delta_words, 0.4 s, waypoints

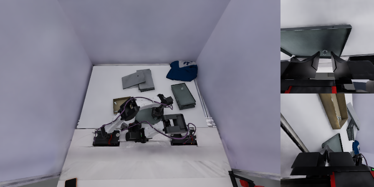R -40 944 273, -38 49 79, 31 -74 60, 0. L 136 941 311, -2 100 0, 98 2 -18, 43. Camera 969, 0 87 50, 100 0 0

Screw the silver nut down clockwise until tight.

R right 3 down 2 away 1 tipright 1 L left 3 near 1 tipnear 1 open 1
